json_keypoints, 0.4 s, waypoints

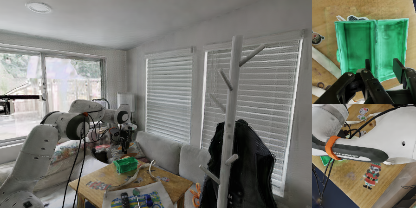R 628 253 120, -1 -1 -100, 24 97 -1, 40. Camera -36 -735 621, 70 71 -13, 71 -70 2
{"arm": {"points": [629.5, 254.5, 239.5, 620.9, 224.1, 120.0, 635.5, 282.0, 119.1]}}

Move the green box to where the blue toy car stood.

{"arm": {"points": [629.0, 254.2, 173.6, 621.7, 224.9, 53.7, 635.9, 283.1, 53.6]}}
